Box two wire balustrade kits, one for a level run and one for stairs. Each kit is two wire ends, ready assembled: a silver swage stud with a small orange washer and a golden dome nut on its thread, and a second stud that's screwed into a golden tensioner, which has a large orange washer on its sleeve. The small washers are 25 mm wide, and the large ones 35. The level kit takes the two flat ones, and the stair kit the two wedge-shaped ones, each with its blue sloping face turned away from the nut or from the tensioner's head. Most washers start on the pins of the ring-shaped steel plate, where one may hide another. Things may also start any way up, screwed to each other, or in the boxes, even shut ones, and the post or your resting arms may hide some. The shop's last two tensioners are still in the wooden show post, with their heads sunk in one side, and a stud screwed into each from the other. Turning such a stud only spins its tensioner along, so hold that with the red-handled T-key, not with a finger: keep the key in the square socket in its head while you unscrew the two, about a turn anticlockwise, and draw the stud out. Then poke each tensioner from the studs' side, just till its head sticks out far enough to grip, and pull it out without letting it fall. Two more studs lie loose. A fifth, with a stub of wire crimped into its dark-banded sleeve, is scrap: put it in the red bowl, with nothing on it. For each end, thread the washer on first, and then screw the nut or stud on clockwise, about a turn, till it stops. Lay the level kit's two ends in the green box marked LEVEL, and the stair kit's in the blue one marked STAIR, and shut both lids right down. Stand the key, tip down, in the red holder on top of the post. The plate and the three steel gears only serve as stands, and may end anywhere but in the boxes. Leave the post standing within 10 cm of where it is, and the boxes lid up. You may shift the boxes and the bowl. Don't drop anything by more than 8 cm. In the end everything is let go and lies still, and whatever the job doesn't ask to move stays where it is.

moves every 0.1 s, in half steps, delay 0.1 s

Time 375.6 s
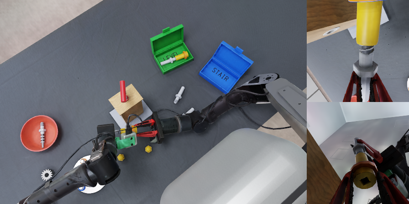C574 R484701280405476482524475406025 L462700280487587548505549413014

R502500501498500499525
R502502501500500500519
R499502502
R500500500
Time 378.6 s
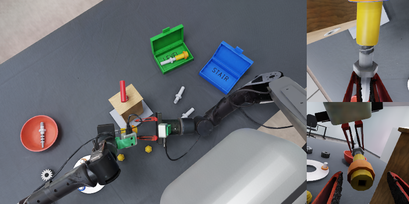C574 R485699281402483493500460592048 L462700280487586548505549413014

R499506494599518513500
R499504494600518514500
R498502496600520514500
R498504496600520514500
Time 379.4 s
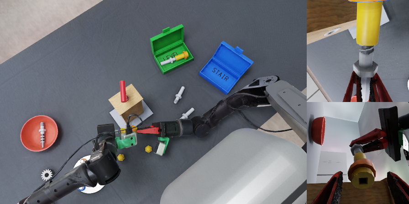C574 R485700280404475490527405482048 L462700280487586548505549413014

hold
hold
hold
hold
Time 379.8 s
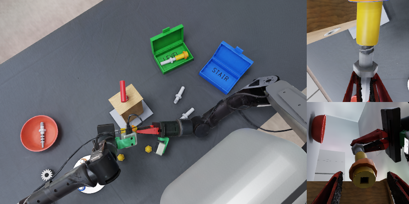C574 R485700280404475490526406479048 L462700280487586548505549413014

R501498498504496488500
R502496501510494477500
R502488504505496486500
R505492514
R502498507500500500460
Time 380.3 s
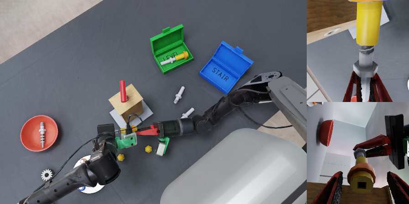C574 R484700279402485486518405476048 L462700280487586548505549413014

R502500504500500500460
R503500502500500500473
R502498501502500501481
R502498501502500501481
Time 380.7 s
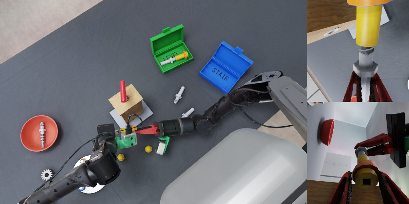C574 R484700280402485486517404476028 L462700280487586549505549413014

R502500501500500500481
R500500500471496495490
R500500500443492492490
R499498502419488488490
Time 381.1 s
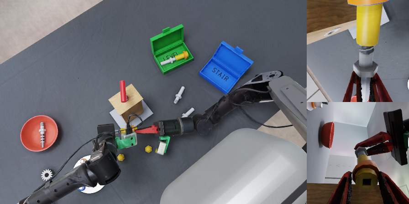C574 R484700280402485486516402491028 L462700280487586548505549413014

R499498502403486486490
R498500503400486486490
R498500503400486486490
R499502504400486486490
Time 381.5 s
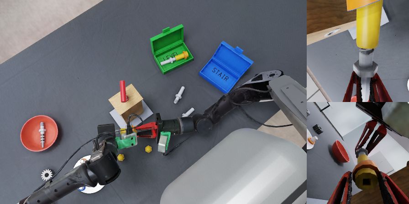C574 R484700279402485486504420559028 L463700280487587548505549413014

R498504506400486486490
R498504503401486484490
R498502503403486486490
R497500500400486486490
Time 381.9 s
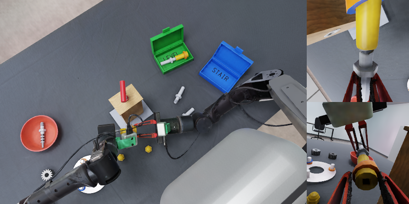C574 R484700280402485486489483598028 L463700280487587548505549413014

R496500499400486486490
R496500499398484485490
R496502499400484486484
R497504500403486486484
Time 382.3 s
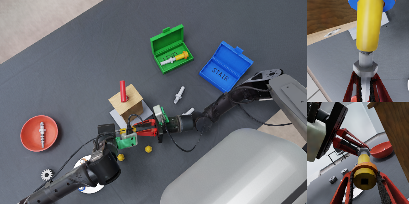C574 R484699280402485486480557580025 L463700280487586549505549413014

R497504500403486486484
R497506500398486485490
R498506499398486485490
R497506498398486485490
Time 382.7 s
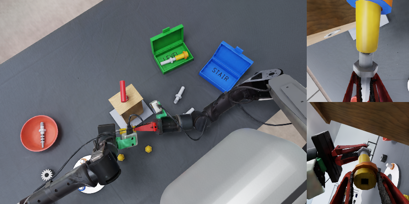C574 R484699280402485486483597516025 L463700280487586549505549413014

R497504498400486486490
R497502498400486486490
R497502498397484486490
R497504498393484486490
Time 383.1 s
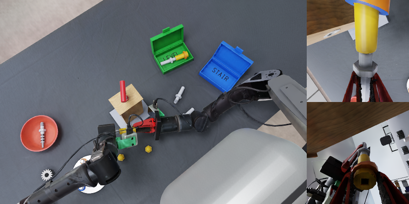C574 R483700280402485486495583445025 L463700280487587548505549413015

R497504498395486485490
R496500495397484486490
R498498493395484485490
R496498492409486488490
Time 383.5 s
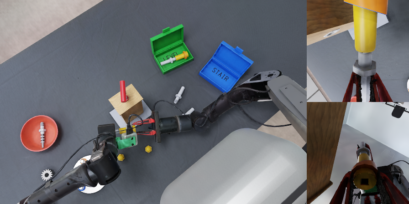C574 R483700281402485486510522403025 L463700280487587548505549413015

R498496493425488490490
R498496493458494496490
R498496493488498499490
R498496493
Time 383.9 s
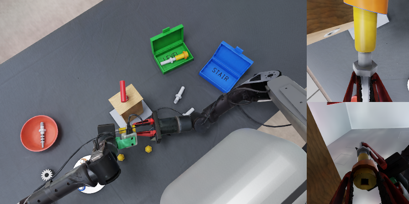C574 R483700281402486486516480403025 L463700280487587548505549413014

R498496493
R498496493
R498496493
R498496493
R498496493
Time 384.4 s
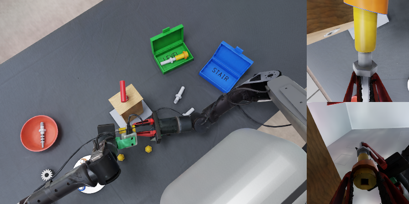C574 R483700281402486487516480403025 L463700280487587548505549413014

R499496494
R498496496
R500498497
R500498497
R500498497
R500498497
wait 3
R498498499499500502519
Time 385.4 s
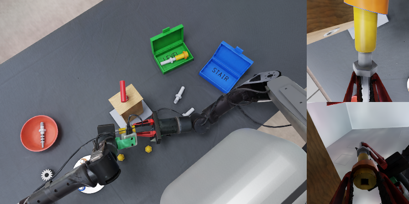C574 R483700280402486487516479404025 L463700280487587548505549413014

R498498499500500500520
R541506506502500501515
R587522524
R576526526504504495500
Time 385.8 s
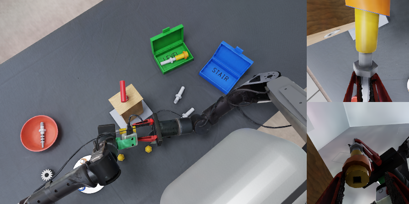C574 R485697278403482484519478404043 L464700280488586549504550413014

R542532524503506490500 L494500501
R514520518500504493500
R506510512
R505510514
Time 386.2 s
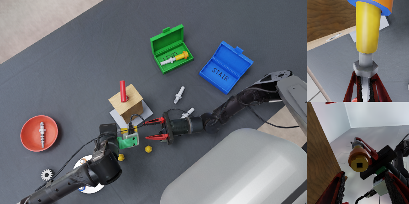C574 R493700280402484486518478404043 L464700281489586549504550413014

R505512514
R504510511
R502506507
R501504506
R501504506
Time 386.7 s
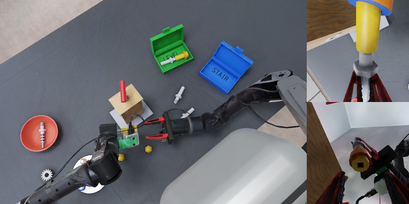C574 R493700280402485486517478404043 L464700281488586549504550413014

hold
hold
hold
hold
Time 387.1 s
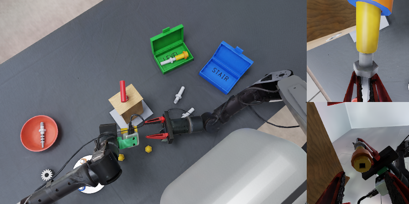C574 R493701281402485486517478404043 L464700281488586549504550413014

R504496495491488485500 L510498470503512500490
R509494492482476471500 L519496442506524499490
R516480492476464462487 L528500424507528498490
R520476497473456454487 L532502426505526496490
R520472503471454452492 L545500441505526496490
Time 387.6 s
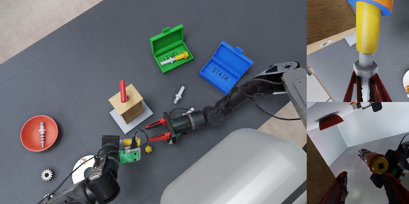C574 R495702277406505467528458414035 L468699271495584553490553416014

R518470509470456454500 L553498457505524496490
R515470504464458455500 L579498473508530496490
R512470497456458456500 L601498484509538495490
R510470493446462459500 L624498492510546493490
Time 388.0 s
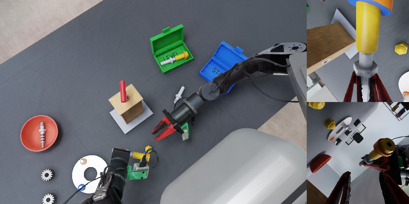C574 R501699275427521435531426441031 L478698263506582557475556421014

R505472486439466461500 L636496501510550493490
R501480478440472467500 L625496505509544495490
R497486475445478473500 L608496507509536495490
R493492470468488486500 L565498504505520496490
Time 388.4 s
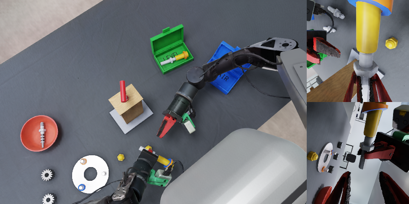C574 R504695274447508415516403481031 L499698264524578557454561435014

R492498468490496497500 L530500500501508496490
R494498478 L508498499
R498498486 L504498498
R499500492
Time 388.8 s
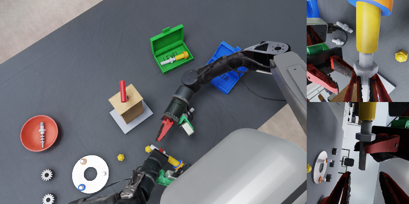C574 R503694271450502414512401491031 L506697264529577557451563440014

R500500493
R499498494
R499498494
R499498494
hold
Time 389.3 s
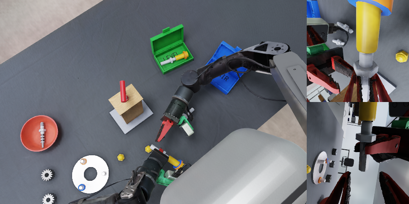C574 R503694270450502413512401491031 L506697264530577557451564440014

hold
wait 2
R491500485498508499500
R482500468498518496500
R485500463498512496500
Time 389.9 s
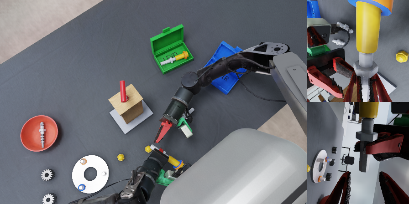C574 R501694268446502416511401490031 L506697264530577557451564440014

R490500470
R493500487
R498500493
R500500500499498502470
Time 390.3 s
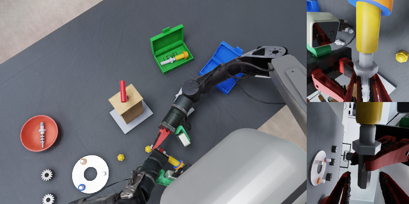C574 R499694264444502418510401491031 L506697264530577557451564440014

R500500500499498502470
R500500500500500500483
R501498498500500500488
R500500500500500500488
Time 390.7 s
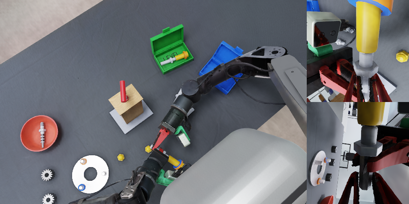C574 R499694263444502417510401491013 L506697264530576557451564440013

R502500501500500500488
R499500502
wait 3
L500500500500500500516
L500502500500500500516
L500500500500500500513
hold
hold
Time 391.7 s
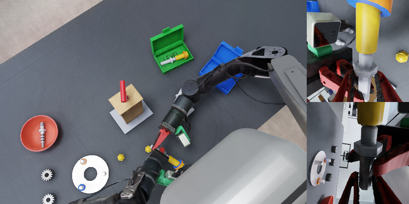C574 R499694263444502417510401491013 L506697264530577557451564440028

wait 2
L485468476
L471438452
L471448465
L479480491
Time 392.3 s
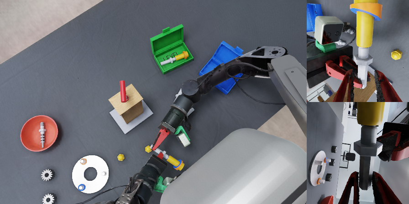C574 R499694263444502417510401491013 L504691259531577557452564440028

L494500501
hold
hold
R523498520519494517490 L467482500492492501500
R545496540540488536490 L436462501483484502500
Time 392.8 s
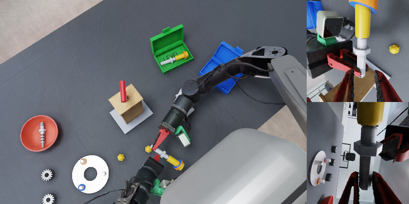C574 R499694263444502417512401489013 L502689257530577556452563439028

R567494564558480549490 L392450513481478508500
R577494580567476557490 L367454512478474509500
R581492585571472559490 L349468510475468509510
R581490585569470558490 L344480506475466509510
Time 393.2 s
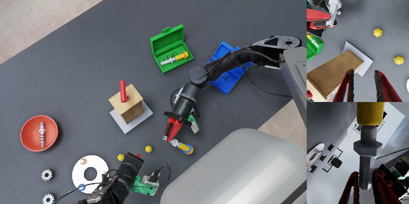C574 R512695272455518412550424459013 L484683257522587545460550423030

R579488584569466555490 L354496504474468508506
R579488584568464552490 L362506502475470506500
R579488584568460550490 L385526502476474505500
R581488585566456546490 L406544501479478504500
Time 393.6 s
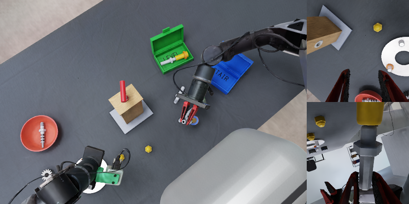C574 R528694286467543416585474453013 L458683258511594532474533409037

R581486585566452543490 L426568498476478505500
R579484584564450539490 L439586494475478503500
R581484582562446535490 L451608495473478502500
R582486583560444531490 L455622496470476502500
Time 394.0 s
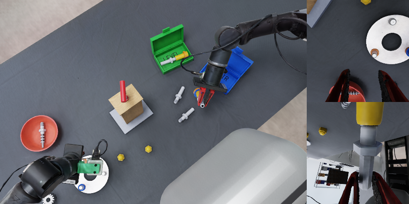C574 R544694301479569431598517487013 L442696258504598518489518402037

R585486583559440525490 L468608496473480502500
R587484584558438519490 L483584499480486503500
R585484583553436513490 L492556501489490501500
R586486581551438506490 L496542499492494501500
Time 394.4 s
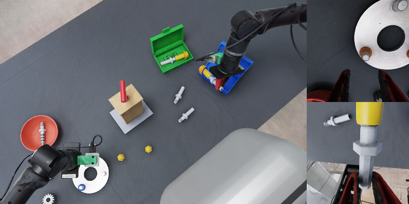C574 R560693316492590456587528541013 L435714257500600503501503400037

R570490566537452501490 L498530499
R555494550525466497490 L500526500
R537502534516478495490 L503516500
R527508521511486496490 L503508500
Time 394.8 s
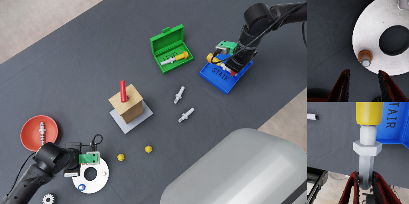C574 R573692328503597477568515572013 L434719257500600500504500400037

R514512511504494498490
R509516505
R504512501
R504506501
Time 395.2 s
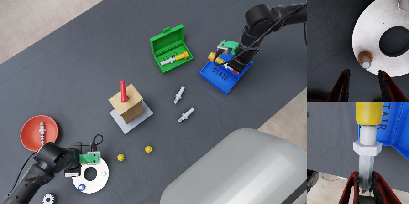C574 R575693330505598481564511576013 L435720257500600500504500400037

hold
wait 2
R499532504 L498522496501502498500
R498562506 L495544494501504498500
R502578501497500498490 L497554490
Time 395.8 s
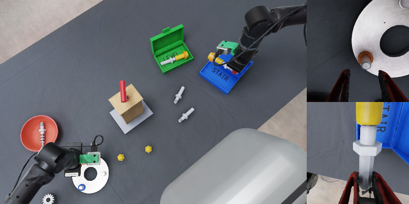C574 R575697332504598482565511576013 L434722257500600500502500400037

R501576496495498496490 L500548493498502499500
R499560494495498496490 L504534498
R499542494 L504524501
R499530494 L503512502
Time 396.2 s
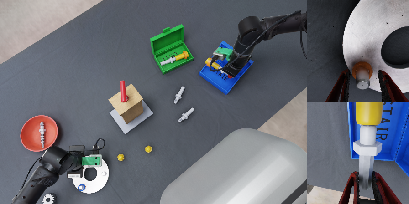C574 R576709332506598481565511575013 L434730256500600500501500400037

R498524496 L500506503
R498514496 L502506501501500498473
R500506497 L502506501501500498473
L503506502501500498484
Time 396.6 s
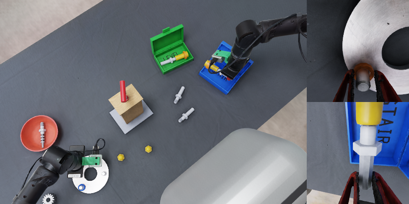C574 R576713332506598480565511575013 L434731256500600500500500400024

L501506498500500500488
L501506498500500500488
L501506498500500500488
L502486497
L501464496
L497448498
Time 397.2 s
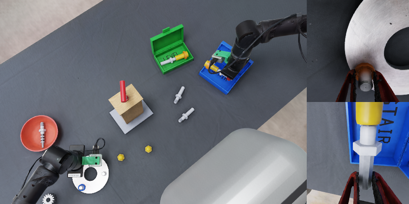C574 R576713332506598480565511575013 L434730256500600500500500400024

L495438504
L492458504
L492478501
L496488499
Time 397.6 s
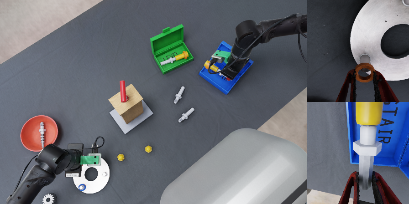C574 R576713332506598480565512576013 L435723257501600501499501400024

L496490499
L496490499
L496490499
L497492500
L497496500
hold
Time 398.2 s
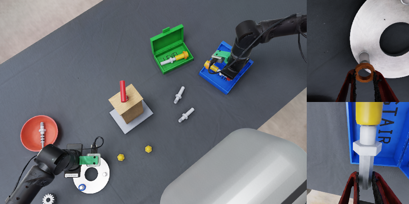C574 R576713332506598480565512576013 L434722257501600501500501400024

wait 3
R505520491494502505490
R508542483487506513490
R510552480487508510490
R513550483488508506490
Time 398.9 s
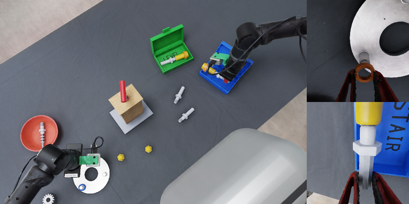C574 R574717330499597476564519575013 L434722257500600501500501400024

R510540487492504504490
R507532490
R505516494
R502506497
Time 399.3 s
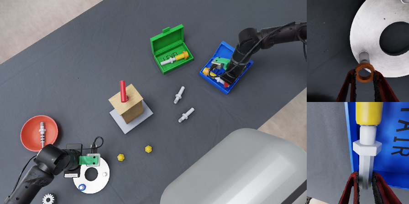C574 R576725328496596472566524572013 L434722257500600501500501400024

R500500500498500499514
R500500500500500500509
R500500500501500498506
hold
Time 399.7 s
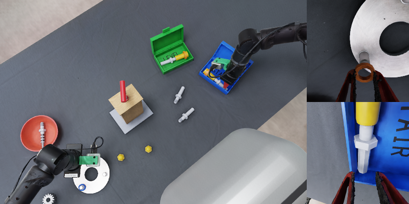C574 R576725329496596472566524572022 L434722257500600501500501400024

hold
hold
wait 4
R502474504
R504446505
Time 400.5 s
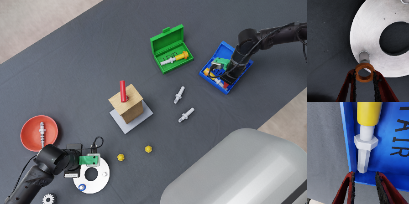C574 R576725328497596472566523572022 L434722257500600501500501400024

R489438504502490504500
R482444504505480506500
R463462489508464509500
R450474477510454510500
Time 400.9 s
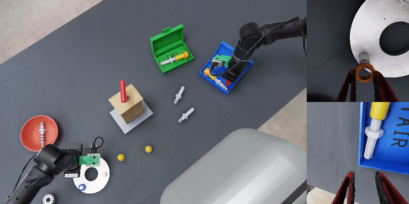C574 R575715328499596473558523578022 L434722257500600501500501400024

R427490457512438514505
R414500441512424517505
R399508428514410518500
R390512420514404518500
